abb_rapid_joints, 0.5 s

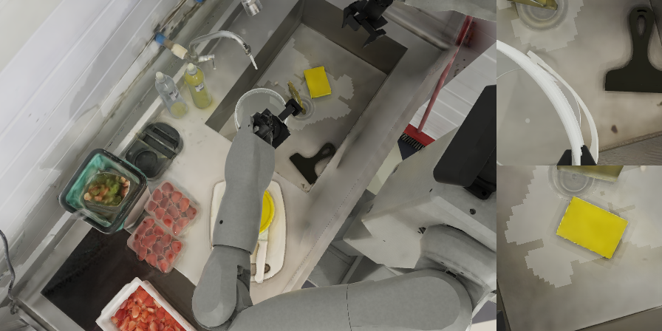R joints 15 -70 2 104 -9 -21 66, 438 -426 293, 11 40 -91, 96 -27 -1, 89. L joints 60 38 -86 -103 16 39 54, 460 -32 283, -12 -40 -91, -96 26 1, 5. Camera 319 330 1499, 12 -18 -98, -82 -58 0
T_ROB_R: MoveAbsJ [14.8,-70.0,2.2,103.9,-8.6,-21.0,65.7], vmax, fine, tool0;
T_ROB_R: g_MoveTo 88.9;
T_ROB_L: MoveAbsJ [59.8,38.4,-86.4,-103.0,15.8,39.0,53.6], vmax, fine, tool0;
T_ROB_L: g_MoveTo 5.1;

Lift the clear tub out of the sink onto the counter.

T_ROB_R: MoveAbsJ [14.7,-70.0,2.0,103.6,-8.9,-20.7,65.9], vmax, fine, tool0;
T_ROB_L: MoveAbsJ [67.5,44.4,-80.5,-110.8,19.1,45.4,61.7], vmax, fine, tool0;
T_ROB_L: g_MoveTo 0.0;
